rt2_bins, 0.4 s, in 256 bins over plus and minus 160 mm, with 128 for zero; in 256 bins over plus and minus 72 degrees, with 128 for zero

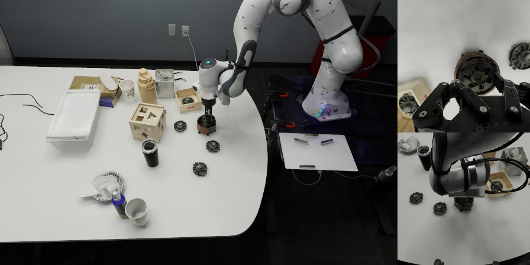R 523 6 88, -3 -1 -100, -1 100 -1, 59. Camera 533 977 1140, 3 -64 -77, -100 -4 0

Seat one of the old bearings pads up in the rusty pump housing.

0 128 128 122 128 128 128 202
